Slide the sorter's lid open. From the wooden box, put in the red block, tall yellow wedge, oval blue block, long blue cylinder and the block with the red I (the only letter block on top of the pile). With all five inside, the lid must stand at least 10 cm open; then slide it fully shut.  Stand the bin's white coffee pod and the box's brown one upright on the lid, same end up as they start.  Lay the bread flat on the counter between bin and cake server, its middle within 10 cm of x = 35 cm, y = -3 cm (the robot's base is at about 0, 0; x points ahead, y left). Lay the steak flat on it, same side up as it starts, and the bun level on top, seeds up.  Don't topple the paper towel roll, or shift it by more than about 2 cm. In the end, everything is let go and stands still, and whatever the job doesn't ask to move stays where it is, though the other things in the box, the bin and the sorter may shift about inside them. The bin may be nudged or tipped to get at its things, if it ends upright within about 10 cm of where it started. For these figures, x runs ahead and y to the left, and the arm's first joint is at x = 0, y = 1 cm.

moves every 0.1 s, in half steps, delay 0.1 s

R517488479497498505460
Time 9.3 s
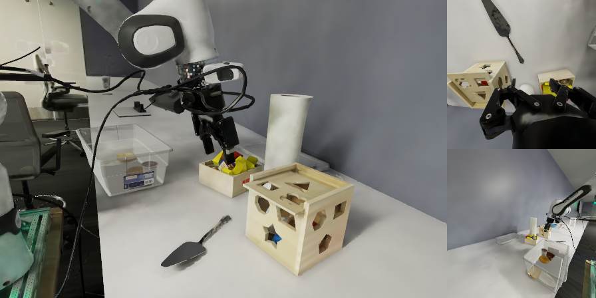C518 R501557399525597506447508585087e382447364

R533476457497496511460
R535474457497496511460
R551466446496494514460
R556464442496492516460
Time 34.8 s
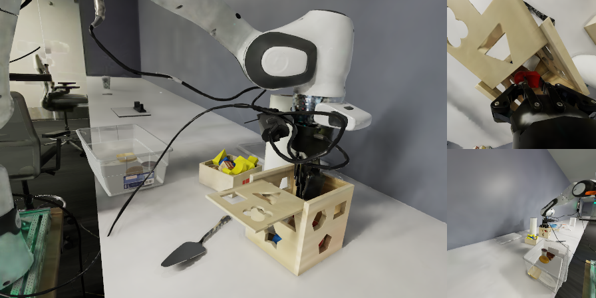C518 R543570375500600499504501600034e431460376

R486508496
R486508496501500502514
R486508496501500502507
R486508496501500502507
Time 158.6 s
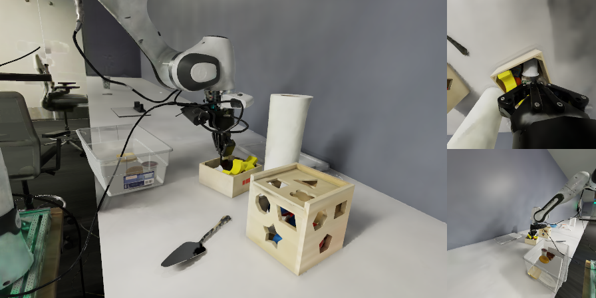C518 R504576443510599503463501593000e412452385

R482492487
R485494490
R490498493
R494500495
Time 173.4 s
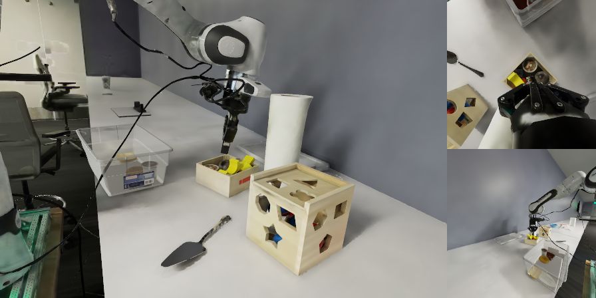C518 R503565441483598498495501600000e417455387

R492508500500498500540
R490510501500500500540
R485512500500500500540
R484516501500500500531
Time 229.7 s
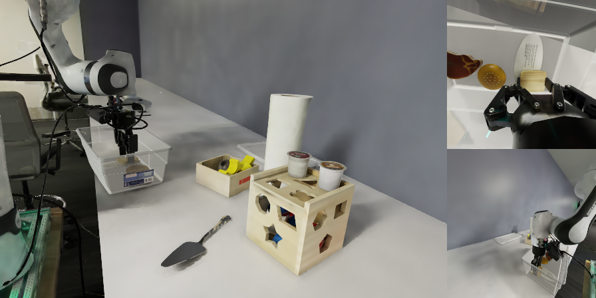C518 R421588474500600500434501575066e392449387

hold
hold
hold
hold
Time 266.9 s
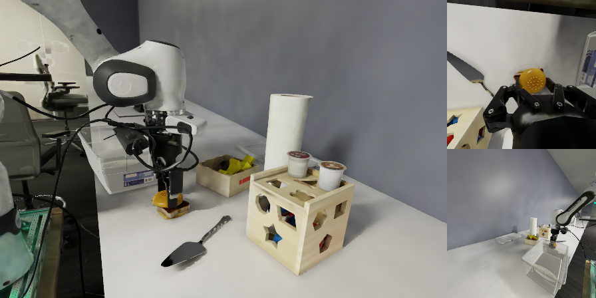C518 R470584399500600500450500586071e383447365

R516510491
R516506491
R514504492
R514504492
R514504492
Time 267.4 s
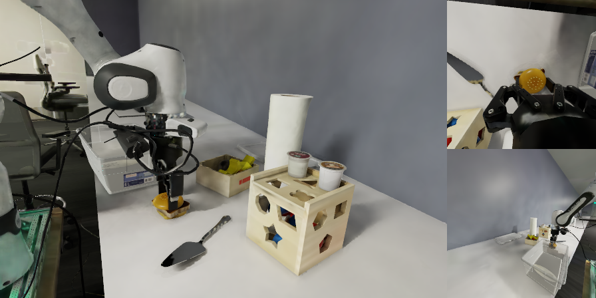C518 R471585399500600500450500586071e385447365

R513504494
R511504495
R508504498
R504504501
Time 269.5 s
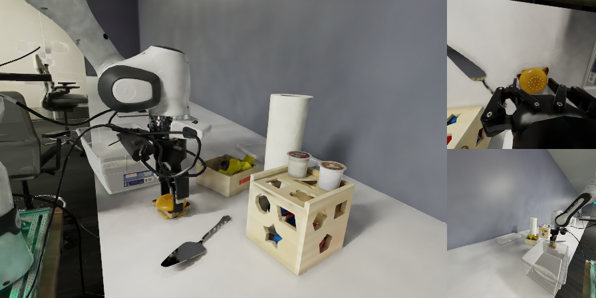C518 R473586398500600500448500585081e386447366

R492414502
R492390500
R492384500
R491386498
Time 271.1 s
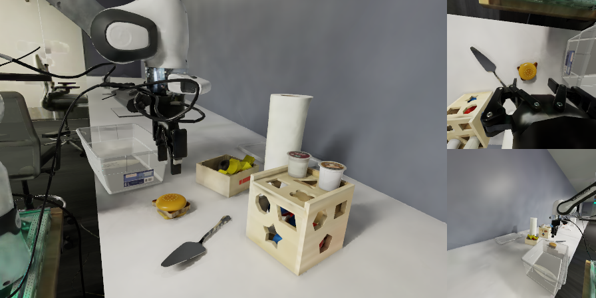C518 R472563398500600500448500585081e370449358

hold
hold
hold
hold
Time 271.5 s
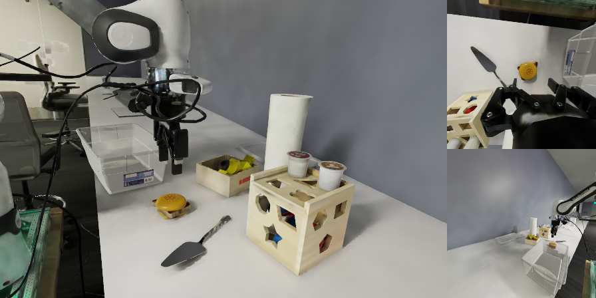C518 R472563398500600500448500585081e371449359

hold
hold
hold
hold
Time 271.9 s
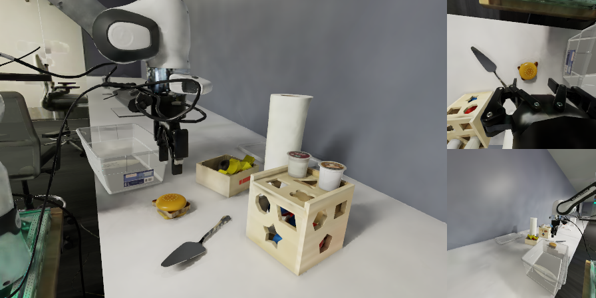C518 R472563398500600500448500585081e371449359

hold
hold
hold
hold
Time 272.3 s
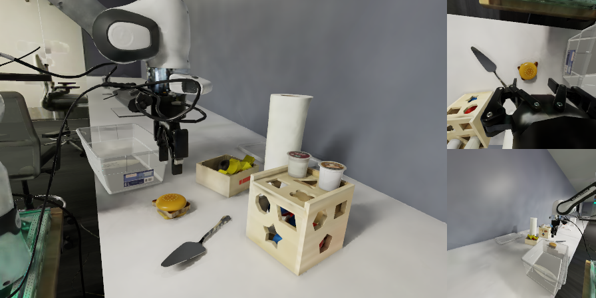C518 R472563398500600500448500585081e371449359

hold
hold
hold
hold
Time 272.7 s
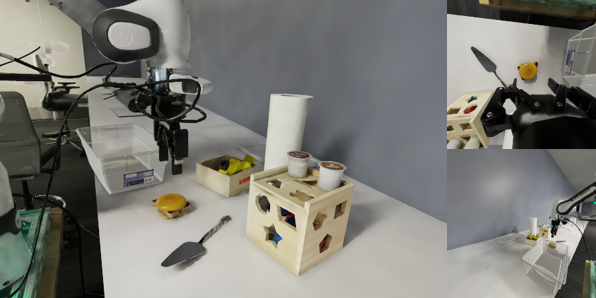C518 R472563398500600500448500585081e371449359

done
